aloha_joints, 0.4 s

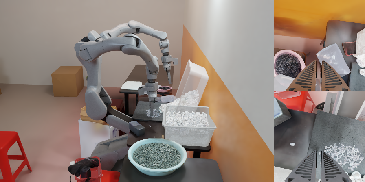R joints 29 -26 -136 -105 -8 27 49, 421 -96 35, 1 -4 -100, -18 98 -4, 15. L joints -41 52 146 -75 -144 58 20, 557 384 125, 17 -6 -98, 9 -99 8, 17. Camera 492 -1764 819, -10 93 -34, 99 10 0
[-0.709, 0.910, 2.554, -1.309, -2.517, 1.020, 0.351, 0.14, 0.509, -0.457, -2.371, -1.832, -0.147, 0.472, 0.853, 0.13]

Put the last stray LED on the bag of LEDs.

[-0.709, 0.910, 2.554, -1.309, -2.517, 1.020, 0.351, 0.15, 0.494, -0.465, -2.376, -1.840, -0.132, 0.420, 0.854, 0.09]
